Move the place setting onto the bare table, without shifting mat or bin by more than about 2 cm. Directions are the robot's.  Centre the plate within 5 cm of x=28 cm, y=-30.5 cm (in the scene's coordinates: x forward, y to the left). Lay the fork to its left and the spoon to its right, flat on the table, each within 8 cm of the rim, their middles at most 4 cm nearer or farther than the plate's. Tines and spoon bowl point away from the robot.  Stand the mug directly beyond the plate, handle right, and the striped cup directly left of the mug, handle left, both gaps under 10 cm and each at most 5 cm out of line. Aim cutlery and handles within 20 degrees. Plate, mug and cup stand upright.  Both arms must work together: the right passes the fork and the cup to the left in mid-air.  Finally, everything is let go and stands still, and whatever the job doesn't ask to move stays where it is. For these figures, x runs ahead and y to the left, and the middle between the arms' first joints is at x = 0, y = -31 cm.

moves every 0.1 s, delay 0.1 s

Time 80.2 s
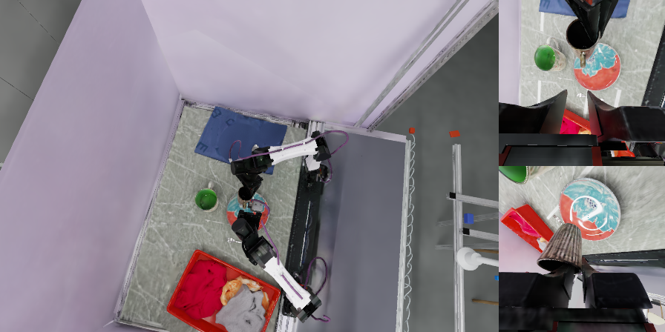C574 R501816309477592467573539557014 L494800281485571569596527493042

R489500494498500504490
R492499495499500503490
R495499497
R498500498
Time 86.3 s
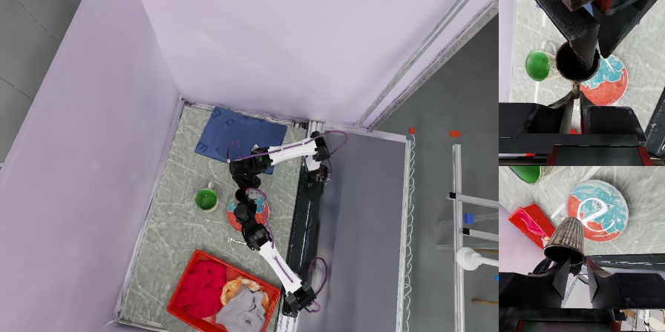C574 R498813308473589465571544555034 L491814293480571567596526501012

R508492541506507494500 L501491502
R513510543508511490500 L501491502
R514519534507509490500 L500491501
R514529534508512489500 L500493501
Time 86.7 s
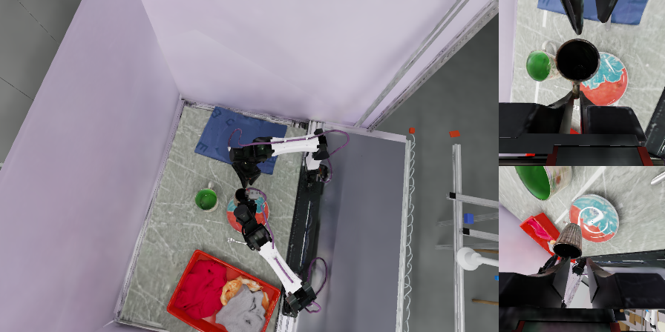C574 R497807317470590468574543551034 L491814293480571567596527501012

R513535536509514489500 L500496501
R511537536510515489500
R507537540510517490500 L495506493500501498490
R504536540511518492500 L489510485500502497490
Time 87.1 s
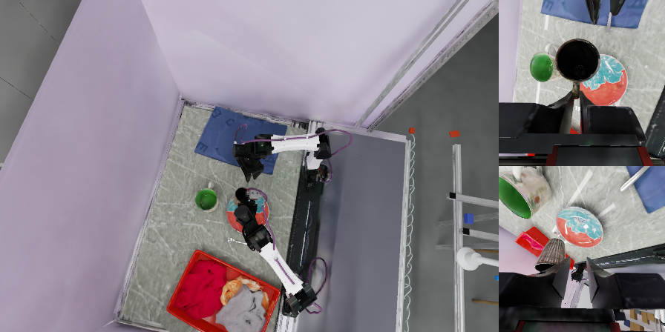C574 R501814326476594476583533545034 L491811294479569569596528501012

R504535539510518492500 L487513482500503496490
R505535539510518493500 L481519472500503495490
R504533538510517493500 L481526466500504494490
R505534539510518493500 L482533463499506492490
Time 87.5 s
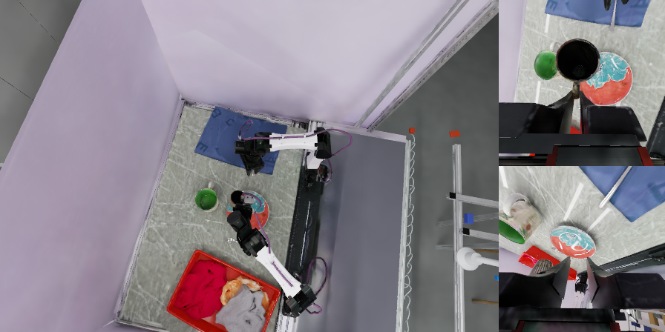C574 R503824337480597488592523533034 L485811289481567571596527500012

R504526531509514494500 L489529472499506493490
R505528531509514493500 L490528474500507492490
R506529532509514493500 L492531473500509491490
R508535537510516491500 L490538467499509488490
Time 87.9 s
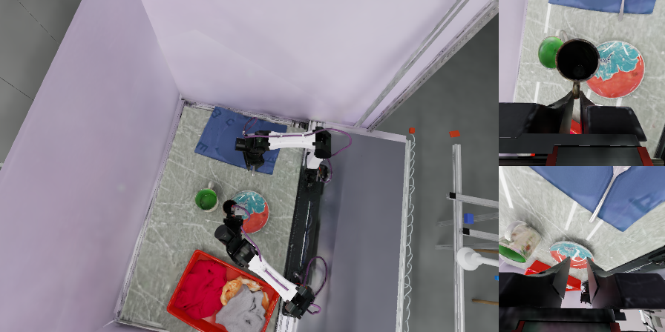C574 R503830344482598496596518523034 L477813280483566574597525499012

R508531532508514491500 L494539471497507488490
R507532532509514491500 L494545470496507486490
R508535532509515490500 L497545472497509485490
R510542537509516488500 L494544468499510483490
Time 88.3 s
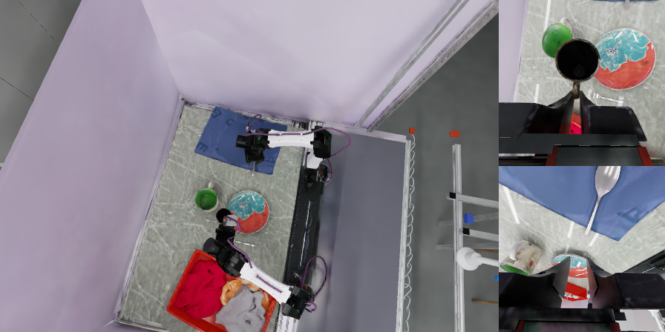C574 R504835352485599504598515512034 L470817271487565575597524496012

R510537531508514489500 L496537472499508485490
R510534530508513489500 L491532477500508486490
R510532528508512490500 L490528483501509486490
R512534530508513489500 L485529485503510484490
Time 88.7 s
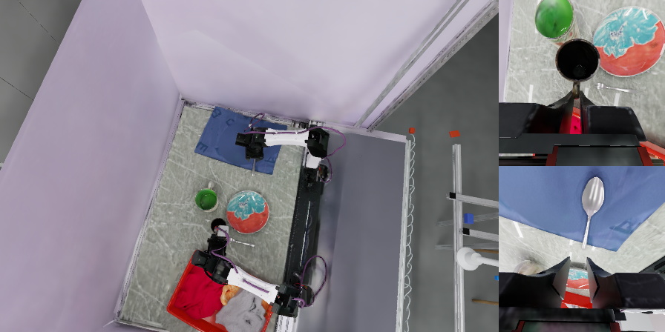C574 R504842359490599511600510501034 L463824262494566574598518492012

R513531525506511490500 L480532493503509483490
R512524518505508491500 L481534501502507482490
R511517511504505492500 L484531512502507482490
R510514508503503493500 L498524513502506483490
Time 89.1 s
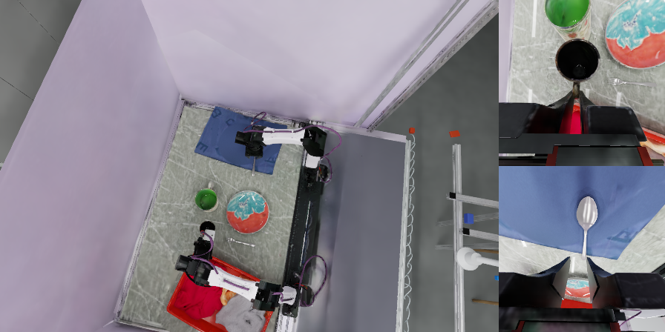C574 R505847364494599515600507494034 L449829260499565576598516487012

R511514507503503492500 L504527513502505483490
R511514507503503492500 L510532511502504482490
R511513506502502493500 L509534512502504482490
R510510504501502494500 L510533511501504483490
